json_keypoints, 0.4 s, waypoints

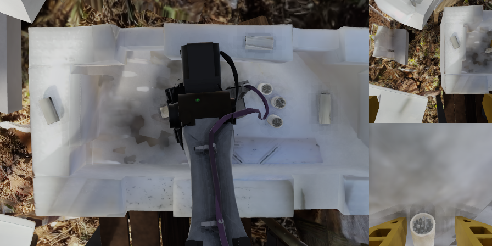R 377 -82 15, -7 22 -97, -97 -24 1, 39. L 275 200 389, 48 2 -88, 1 -100 -1, 93. Camera 442 -113 869, -10 3 -99, 0 -100 -3
{"right": {"points": [385.5, -109.2, 131.5, 406.1, -75.1, 14.5, 348.6, -89.4, 15.2]}, "left": {"points": [217.3, 198.3, 494.3, 275.6, 144.0, 388.3, 274.3, 257.0, 389.9]}}

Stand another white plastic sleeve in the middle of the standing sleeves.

{"right": {"points": [389.8, -101.4, 131.3, 410.8, -62.8, 15.7, 352.9, -78.2, 15.5]}, "left": {"points": [217.2, 198.3, 494.4, 275.5, 144.0, 388.4, 274.2, 257.0, 390.0]}}
